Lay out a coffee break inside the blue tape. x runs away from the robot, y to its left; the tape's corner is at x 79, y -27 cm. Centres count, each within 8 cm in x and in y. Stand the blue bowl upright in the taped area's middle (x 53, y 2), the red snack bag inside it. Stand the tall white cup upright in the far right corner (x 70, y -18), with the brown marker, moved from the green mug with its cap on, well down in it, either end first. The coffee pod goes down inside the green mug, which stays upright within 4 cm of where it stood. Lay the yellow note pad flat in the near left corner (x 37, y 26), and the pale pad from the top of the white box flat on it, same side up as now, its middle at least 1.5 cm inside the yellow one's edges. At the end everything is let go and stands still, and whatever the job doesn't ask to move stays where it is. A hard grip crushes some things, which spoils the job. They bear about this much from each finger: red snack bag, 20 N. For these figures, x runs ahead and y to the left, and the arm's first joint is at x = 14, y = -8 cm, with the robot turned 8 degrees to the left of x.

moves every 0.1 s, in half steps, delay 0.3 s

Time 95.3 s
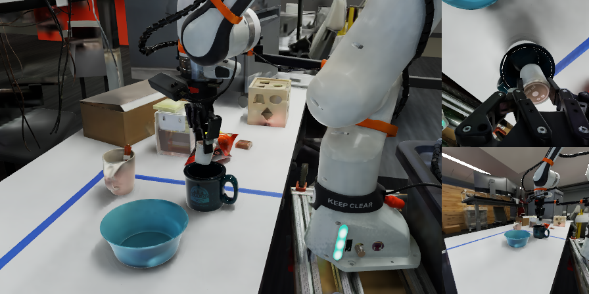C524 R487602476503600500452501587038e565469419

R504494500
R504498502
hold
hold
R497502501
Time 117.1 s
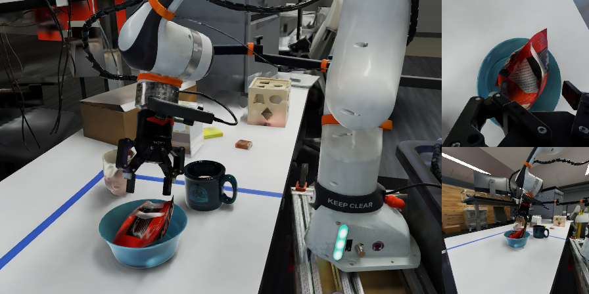C524 R461608431493586450422464449079e545469432

hold
R502506501497504501500
R504512500493506501500
R508520502490510502500
R513528502488510501500
R514532502487512500500
R514536502485512499500
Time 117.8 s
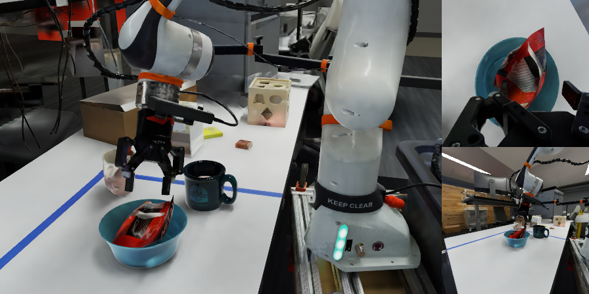C524 R460608431491585448421462451079e545469433

R514536502485512499505
R514536502485512499505
R513532500485510499500
R513528500487508500500
R512520499489506499500
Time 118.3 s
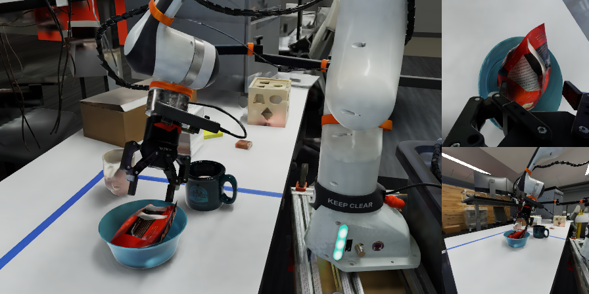C524 R461612431484580443419457462082e542470434

R510512498492502498500
R508506497494500499500
R506502496494500499500
R506502496494500499500
R506502496494500499500
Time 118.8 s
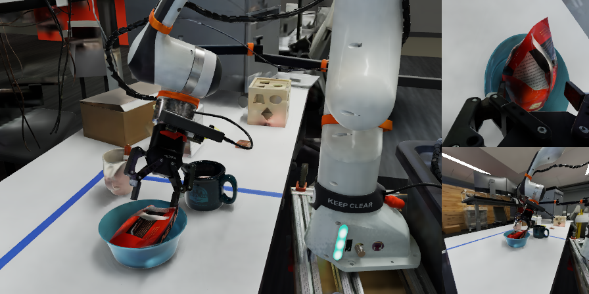C524 R462616432481578440417455467084e538471436

R505504498
R504504497
R501504498
hold
hold
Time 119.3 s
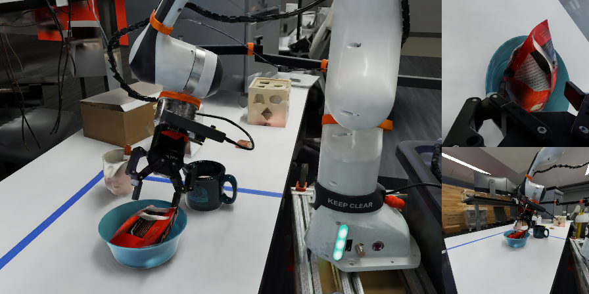C524 R463616432481576438417454469084e538471436

hold
hold
hold
hold
hold
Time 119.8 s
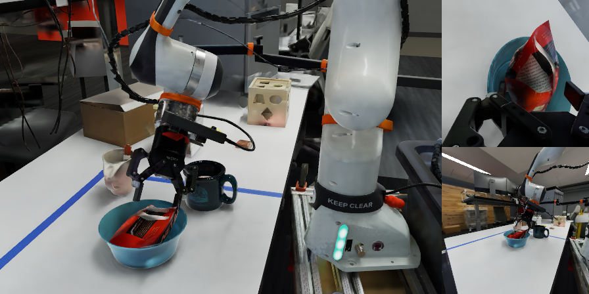C524 R463616431481576438417454469084e537471436

hold
hold
hold
hold
R500504496
